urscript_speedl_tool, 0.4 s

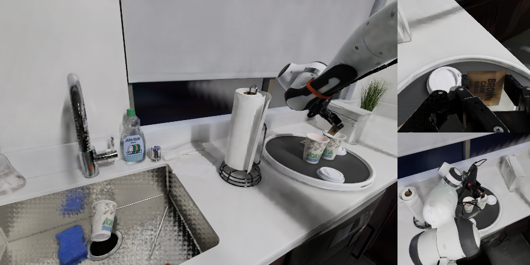R 604 273 770, 79 61 -5, -6 0 -100, 47. Camera 450, 2 40 92, 100 -5 0

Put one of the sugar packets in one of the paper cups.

speedl(in_tool([-0.026, -0.001, 0.020, 0.00, 0.00, 0.00]), a=5)
rq_move(111)
